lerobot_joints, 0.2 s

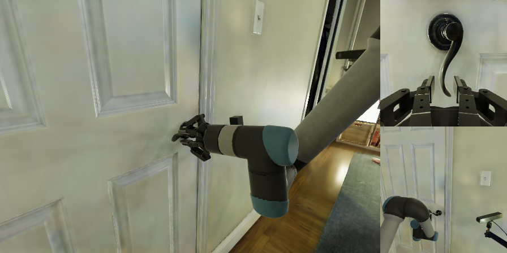R joints -178 -38 101 -231 -96 90, 768 134 148, 97 -8 -21, -21 0 -98, 27. Camera 407 526 357, 62 -71 -32, -75 -66 1
{"j1.pos": -177.9, "j2.pos": -38.3, "j3.pos": 101.2, "j4.pos": -230.6, "j5.pos": -96.4, "j6.pos": 90.2, "grip.pos": 32}

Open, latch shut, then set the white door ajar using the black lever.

{"j1.pos": -178.1, "j2.pos": -37.9, "j3.pos": 100.2, "j4.pos": -230.1, "j5.pos": -96.3, "j6.pos": 90.1, "grip.pos": 32}
